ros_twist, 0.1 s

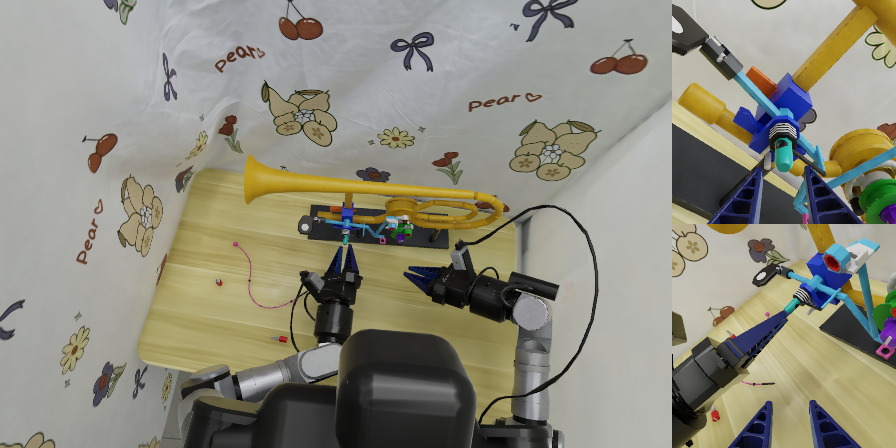R 396 -106 222, 40 86 -30, 73 -50 -47, 25. L 461 51 172, 100 -3 1, -3 -73 69, 28. Camera 20 56 1292, 41 2 -91, 7 -100 1

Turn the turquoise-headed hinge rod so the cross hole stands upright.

right_twist: {linear: {x: 0.000, y: 0.000, z: 0.000}, angular: {x: 0.00, y: 0.00, z: 0.00}}
right_gripper: {position: 0.024}
left_twist: {linear: {x: -0.022, y: -0.001, z: 0.002}, angular: {x: 0.00, y: 0.00, z: 0.00}}
left_gripper: {position: 0.028}
